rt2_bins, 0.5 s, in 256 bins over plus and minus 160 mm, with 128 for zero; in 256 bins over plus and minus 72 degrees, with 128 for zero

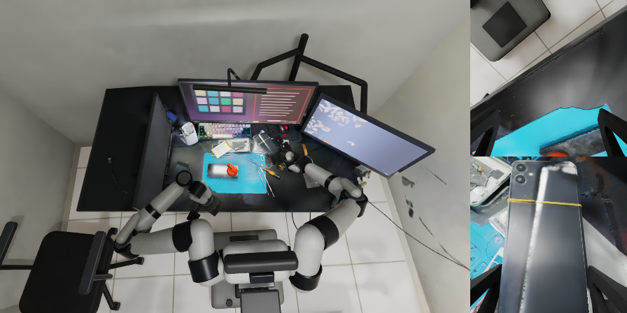R 529 -165 51, 60 40 -69, 57 -82 2, 75. L 247 178 123, -1 1 -100, 60 80 1, 89. Camera 15 57 1248, 38 -1 -93, -5 -100 -1

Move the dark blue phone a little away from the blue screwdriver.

0 115 141 122 130 131 96 100 128 128 128 128 128 128 2
